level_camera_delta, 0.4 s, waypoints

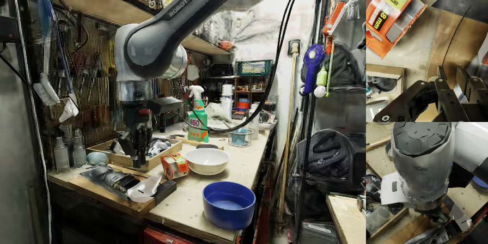R -123 209 508, 1 100 -2, -33 -1 -94, 23. Camera 273, 0 19 98, 100 1 0

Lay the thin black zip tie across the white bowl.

R494498507503501500499
